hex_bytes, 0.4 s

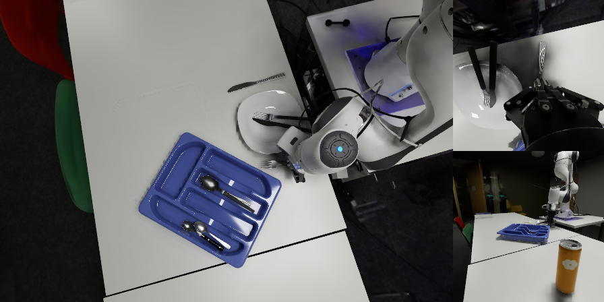R 211 799 145, 0 99 10, 8 10 -99, 7. Camera 817, 1 97 22, 100 -1 0

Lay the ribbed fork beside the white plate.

7F97FA7FC800800800FF2
